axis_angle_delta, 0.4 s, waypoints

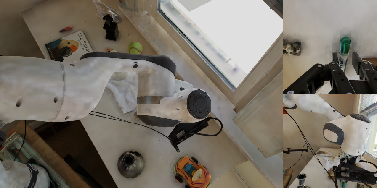R 513 -236 25, 12 36 -93, -94 33 1, 30. Camera 234 -392 812, 33 30 -90, 65 -76 -1

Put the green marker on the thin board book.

position: 0.0 -0.2 -0.6; rotation: -0.60 -0.46 0.65 0.6; gripper: 0.4
